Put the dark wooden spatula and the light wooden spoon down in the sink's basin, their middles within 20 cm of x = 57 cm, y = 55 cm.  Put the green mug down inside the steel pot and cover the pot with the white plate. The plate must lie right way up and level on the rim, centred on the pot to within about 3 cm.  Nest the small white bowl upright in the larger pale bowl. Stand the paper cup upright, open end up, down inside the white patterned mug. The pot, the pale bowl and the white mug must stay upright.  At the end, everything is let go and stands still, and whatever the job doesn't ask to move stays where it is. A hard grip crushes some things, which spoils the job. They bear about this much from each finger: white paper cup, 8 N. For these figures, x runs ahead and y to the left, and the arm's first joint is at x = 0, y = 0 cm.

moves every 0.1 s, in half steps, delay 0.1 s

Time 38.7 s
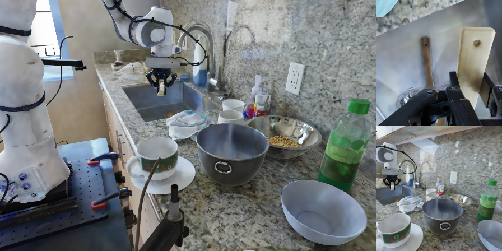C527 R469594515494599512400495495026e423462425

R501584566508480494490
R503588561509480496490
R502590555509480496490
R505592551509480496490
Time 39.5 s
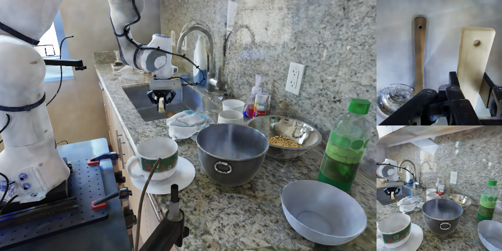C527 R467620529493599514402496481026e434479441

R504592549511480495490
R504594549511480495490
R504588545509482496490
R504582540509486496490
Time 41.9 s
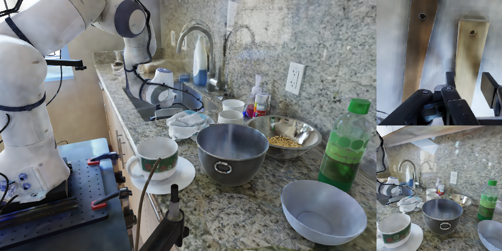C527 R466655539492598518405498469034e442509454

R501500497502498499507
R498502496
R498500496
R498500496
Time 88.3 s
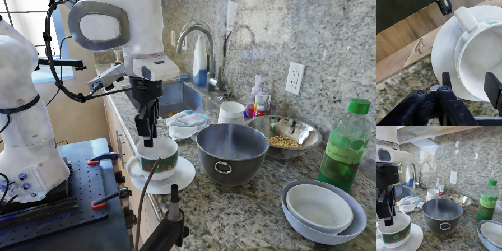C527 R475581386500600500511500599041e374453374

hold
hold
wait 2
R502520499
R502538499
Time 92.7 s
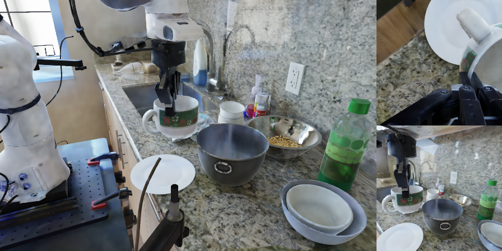C527 R489561388500600501523499597005e378452375

R599464493498522501495
R605476491498520501495
R608482489498520501495
R608486489497520499495
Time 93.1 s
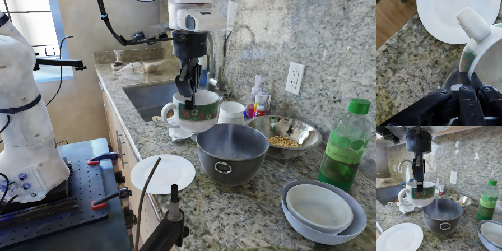C527 R501558387500600501531499595005e389450379

R602486490497518499495
R585486492496516497495
R574486492498514496495
R562486494498512496495
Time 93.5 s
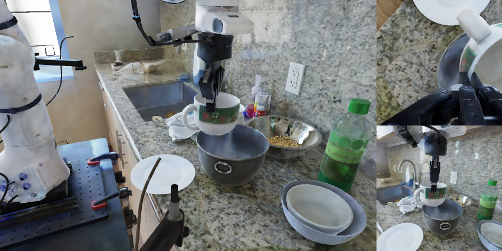C527 R513559387498600500537501593005e402449384

R555484493500512496495
R547482495499510494495
R541480493499510494495
R533478495501508493495
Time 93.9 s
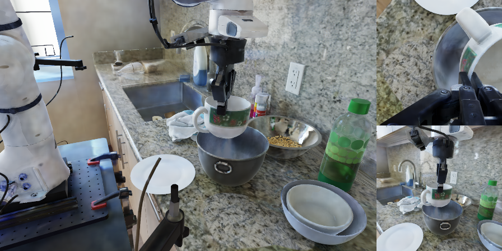C527 R519561386497600500540502592005e409450387

R531480496501508493495
R530482497501508493495
R530484497501508493495
R530482497501508493495
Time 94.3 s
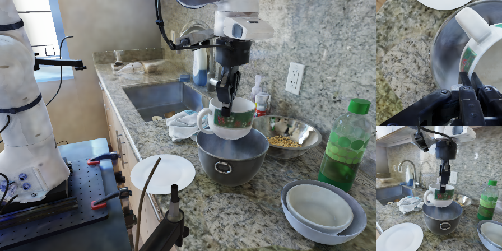C527 R522562386497600499541502591005e412451389

R525480497501508493495
R521478497501506493495
R516476497501506493495
R513474496501506493495
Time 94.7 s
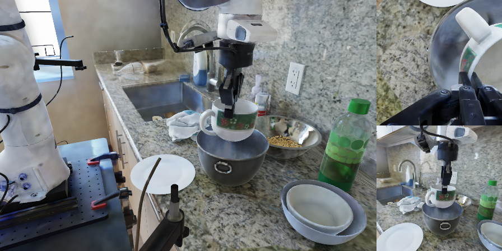C527 R523563386497600499542502591005e414451389

R513472496501506493495
R513472496501506493495
R510476497501504493495
R504482500502502495495
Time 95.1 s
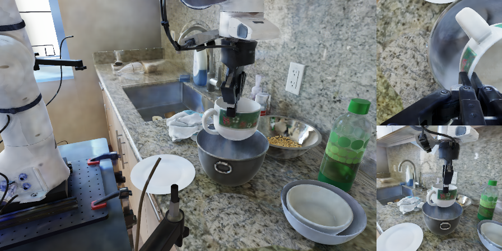C527 R525561386498600499543502590005e414451389

R498488501
R494494501
R494498501
R491502500
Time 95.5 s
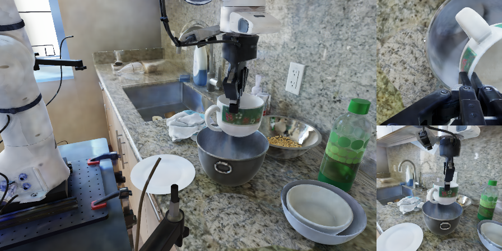C527 R526559386500600500544500590005e413451389

R491504500
R493504499
R496502500
hold
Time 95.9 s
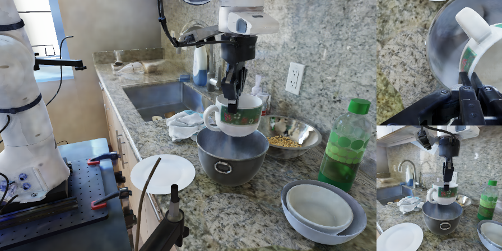C527 R525559386500600500544500590005e413451389

hold
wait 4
R502524499
R503548501
R503576501
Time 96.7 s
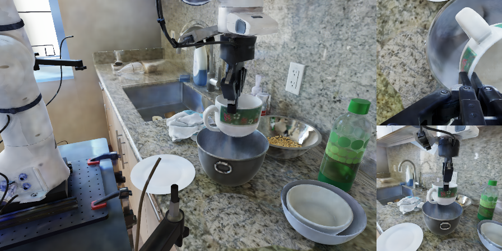C527 R525559386500600500544500590005e412451388

R504596500
R507608501
R509610500
R511582499
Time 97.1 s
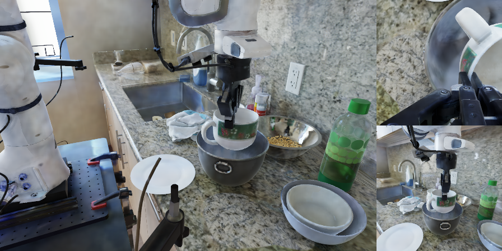C527 R524572386501600500544500590005e417452390

R511572499
R511562499
R509560500
R507546501
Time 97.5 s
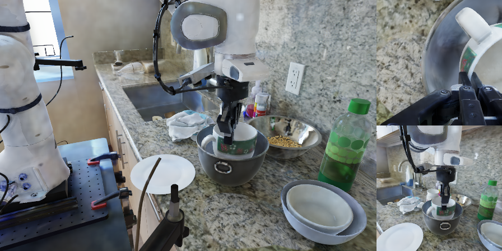C527 R524582386501600499545500589005e423454393

R506544499
R506540499
R506538499
R506536499
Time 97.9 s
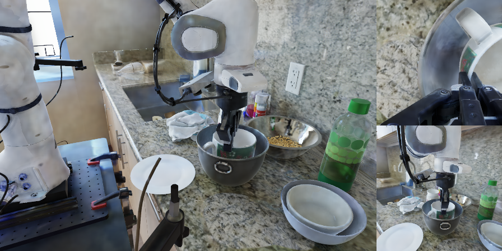C527 R524587386501600499545501590005e426455395

R505530497
R507528496
R507528496
R507530496
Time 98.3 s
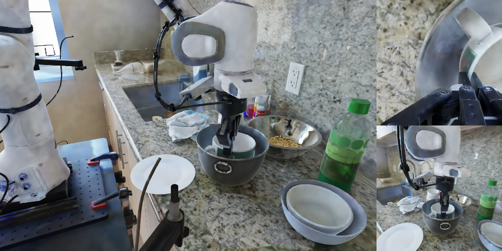C527 R524590386501600499544501590005e428456396

R504528496
R504524496
R504518496
R504514496
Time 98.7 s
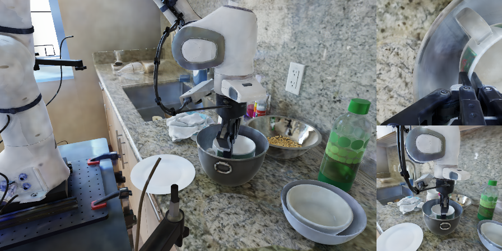C527 R525592386501600499544501590005e430457397

R504512496
R504512496503500501514
R504512496501500502513
R503510496501500502512
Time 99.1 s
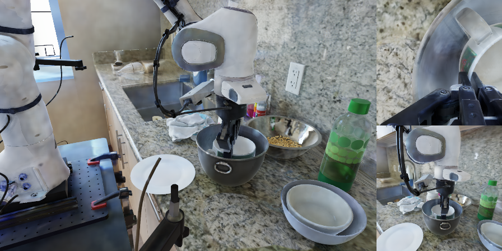C527 R525593386501600500544500590010e430457397

R501508497
R502508499
R500506500
R500504500
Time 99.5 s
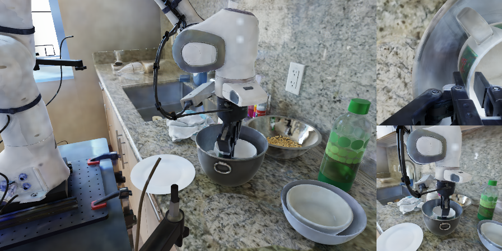C527 R525593386501600500544499590018e431457397

hold
hold
hold
hold
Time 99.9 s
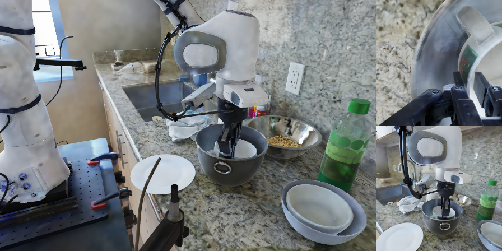C527 R525594386500600500544500590018e431457397

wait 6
R498476501
R498452501
R498426501
R495406498497500499500
R484398499491494500504
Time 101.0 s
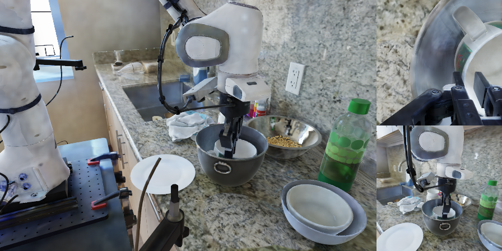C527 R526590386499600501544499590018e430457396

R473398500485490501500
R466412503479484502500
R461428506474482502500
R451454509470478502500
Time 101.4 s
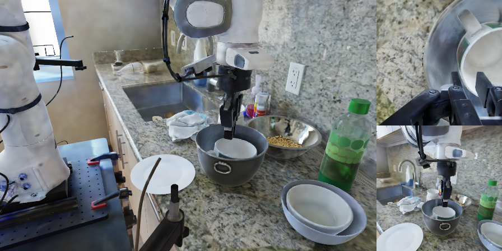C527 R524575386498600495538506592022e420453392

R440474510465474502500
R427498514462470501500
R419510516461468502500
R414522516461466502500
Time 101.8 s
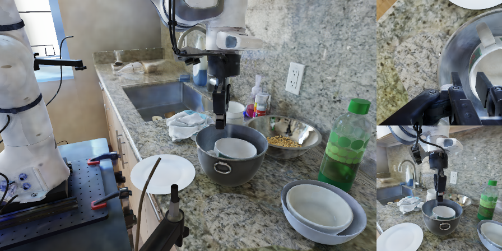C527 R517570386498597477525523594022e413451391

R412528517461466502500
R412534517462466501500
R410538517462466501500
R410542517462464501500
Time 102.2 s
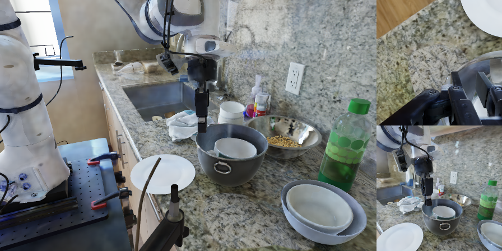C527 R506574387500591457508542590022e408450390

R412544517462464501500
R412544517462462499500
R414546516462462499500
R415546517462462499500
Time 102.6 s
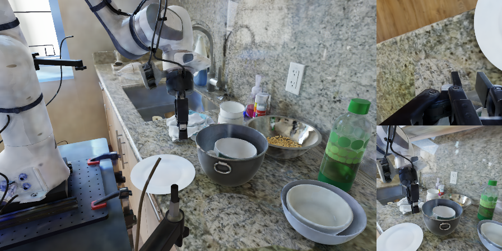C527 R495580388506582443493558582022e407450392

R415546517462462501500
R419548517461462502500
R421552517461462502500
R423554516461460502500
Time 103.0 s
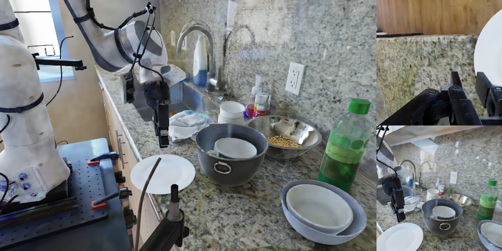C527 R481587390517568428477573564022e407450396

R424556517461460502500
R424558517461460502500
R424558517459460502500
R427558516461460502500
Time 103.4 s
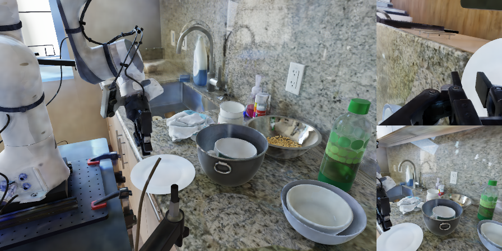C527 R470594392528553420466583543022e413452406

R436554514465464502500
R450548511471470501500
R458542510476474501500
R469534509480478501500
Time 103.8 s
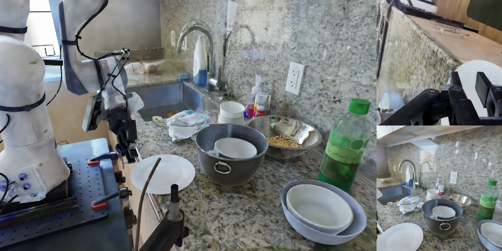C527 R459600393540539417459588522022e419458420

R474530511484480499500
R478526509487484500500
R480524510488486499500
R484520508493488499500
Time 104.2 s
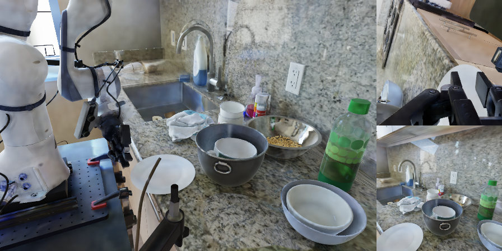C527 R456602394545533417456589512022e422462428

R483518506495490498500
R481516507495490498500
R480516505493490499500
R480514505495490498500
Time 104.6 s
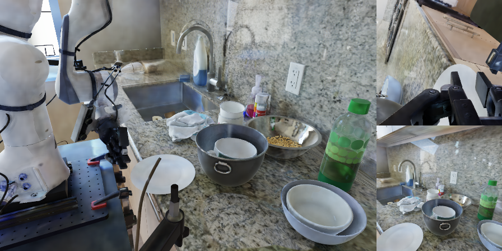C527 R454604395549530418455589506022e423466432

R484512503496492497500
R487510502
R490508503
R492506502
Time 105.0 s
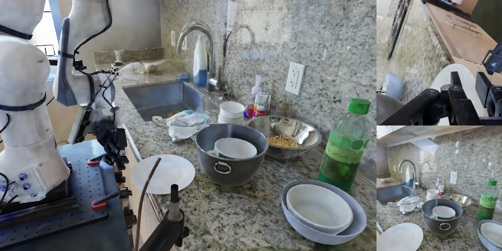C527 R453605395551528419455589502022e423468435

R492506502
R492504502
R494504501
R496502500
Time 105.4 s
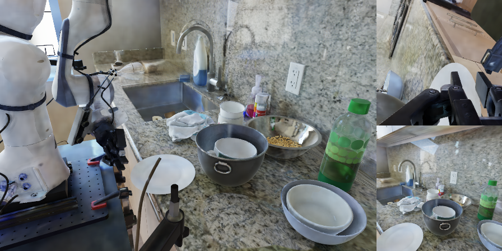C527 R452606395552527419456590502022e423468436

hold
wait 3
R503516496
R506528495
R509534496
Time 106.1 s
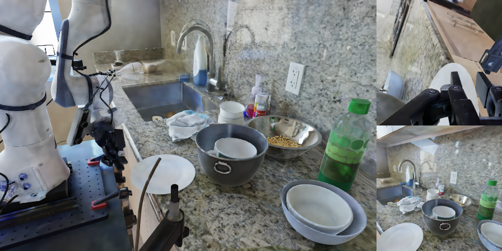C527 R452606395553527419456590502022e423469437

R517538494
R523536493
R526532494
R525530492
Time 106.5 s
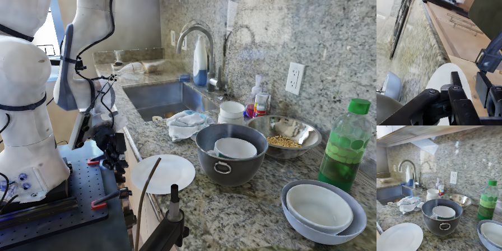C527 R453609394552526419457590501022e425472440

R520524495
R520522495
R522520494
R523520493
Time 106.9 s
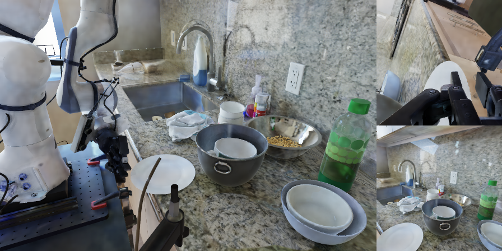C527 R455611394553525419457590501022e427474441

R520518495
R515516495
R512516496
R510516497504502504500
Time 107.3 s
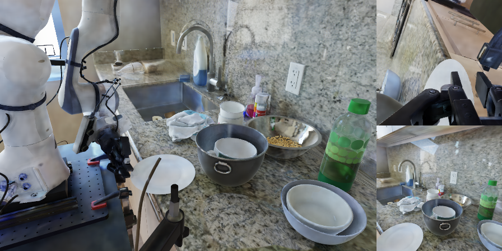C527 R456611393553525419457590500022e427475441

R510516497504502504500
R509514496
R509512496
R506508495
R504504498
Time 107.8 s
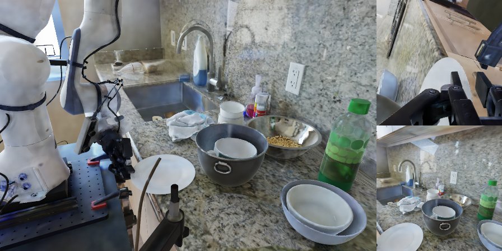C527 R457613393552527419456590502022e429475441

hold
hold
hold
hold
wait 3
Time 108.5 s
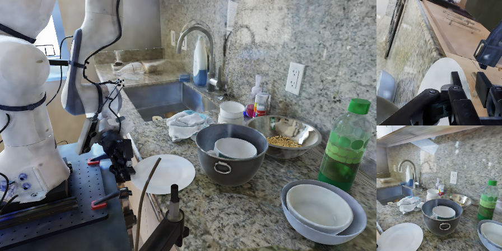C527 R457613393551528419456590503022e429475440

hold
hold
hold
R499498503500498500478
R499498503500498500478
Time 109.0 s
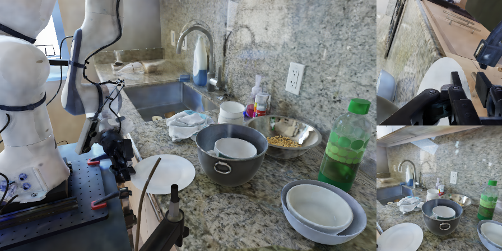C527 R457613393551528419455589503022e429475440

R499498503500498500481
R498498501500498500490
R498498501500500500494
R498498501500500500494
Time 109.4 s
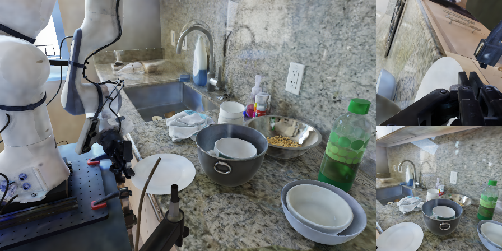C527 R457613393552528419455589502007e429475440

R498498501500500500494
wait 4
R492486497500500496494
R487476495498500492494
R481452503497504481494
R476434510497508472494
R478416522496512469495
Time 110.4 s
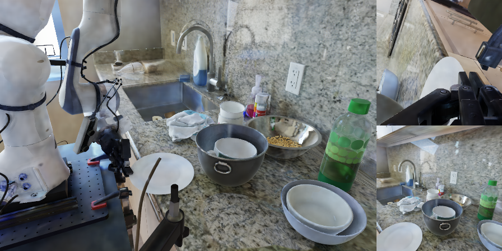C527 R456612393553527419456590501006e428474441

R479406535496512469495
R483398537497512470496
R489392537497512470496
R494386523496510473496
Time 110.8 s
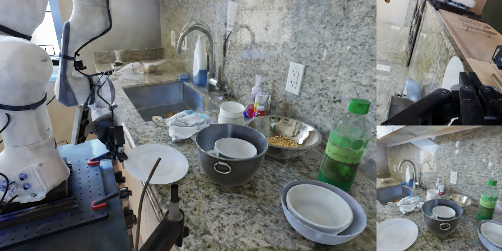C527 R452601398552518416469595501004e421470439

R497382513497508475496
R501382502496506478496
R504384494496504478496
R516402488496502482496
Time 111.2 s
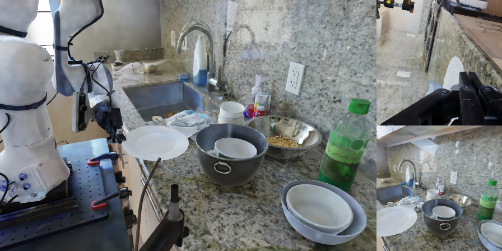C527 R452587402551512415479598501004e415463433

R527420482497502486496
R551444477497500490496
R574462474496498493496
R594474469496498493496
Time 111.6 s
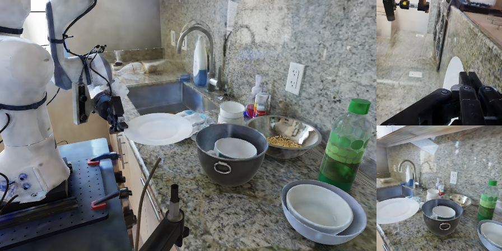C527 R456579402553509415484599500004e411458426

R601482466497500495496
R604490467498500496496
R604494471
R604496476499500498496
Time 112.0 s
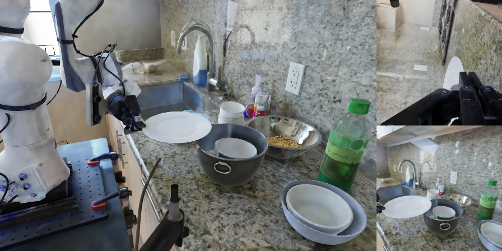C527 R469577398555507417486599499004e415458424

R605498477499498498496
R602502476
R595504475
R579504479499500498496
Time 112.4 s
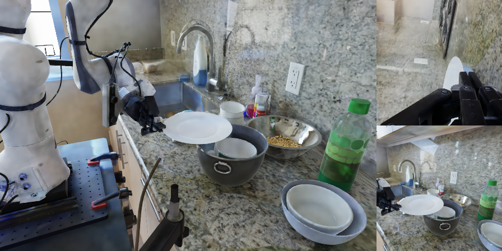C527 R481576396557507419486599499004e418458421

R569504482
R559504484
R553502485
R548502485
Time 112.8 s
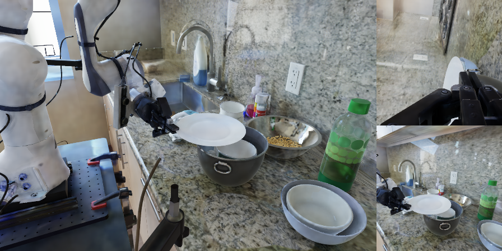C527 R491577395559508419486599499004e422459421

R544502485498502496496
R537502484
R535502485
R535502485
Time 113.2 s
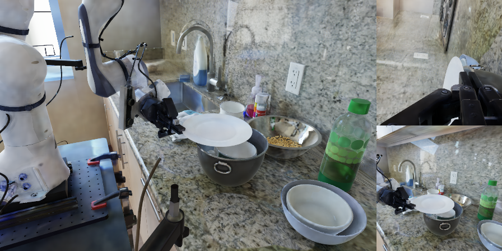C527 R495577394559507420486599499004e423460421

R537500484499500498496
R536500482
R530500483
R523498484
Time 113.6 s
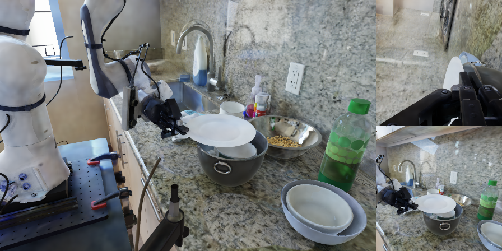C527 R497577394560507420486599499004e424460421

R521498488
R519498488
R519498488
R518498487
R516500488
